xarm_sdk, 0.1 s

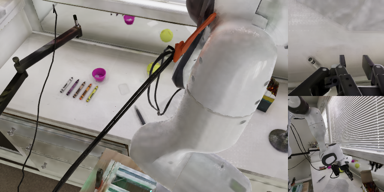R 517 28 56, 41 8 -91, -6 100 6, 33. Camera -219 -1 846, 56 24 -79, 40 -92 0
arm.set_servo_cartesian([516.9, 27.8, 55.7, 176.4, 24.5, -178.2])
arm.set_gripper_position(316)

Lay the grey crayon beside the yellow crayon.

arm.set_servo_cartesian([536.1, -11.7, 53.5, 178.4, 27.6, -176.3])
arm.set_gripper_position(319)
